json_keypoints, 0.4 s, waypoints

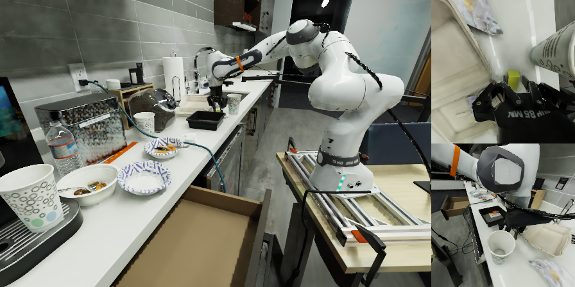R 399 -609 17, -10 -11 -99, -81 58 1, 50. Camera 426 613 377, -1 -90 -43, -100 1 0
{"arm": {"points": [410.3, -595.0, 136.0, 427.0, -628.7, 16.8, 370.2, -588.4, 17.8]}}

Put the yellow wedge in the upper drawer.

{"arm": {"points": [411.7, -595.2, 134.9, 428.0, -630.8, 16.2, 371.7, -589.5, 16.6]}}
